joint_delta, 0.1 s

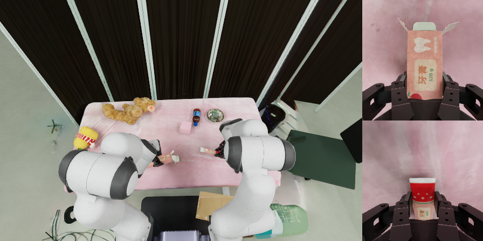R joints 9 15 -14 -144 64 144 -4, 438 -236 40, 9 46 -88, -98 22 2, 31. L joints -26 -4 12 -162 -68 154 79, 352 130 85, 8 -45 -89, -97 -25 4, 43. Camera -116 16 1197, 57 0 -82, 3 -100 2

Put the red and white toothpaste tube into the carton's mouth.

R546387500445397534629469 L515491521506506462536460
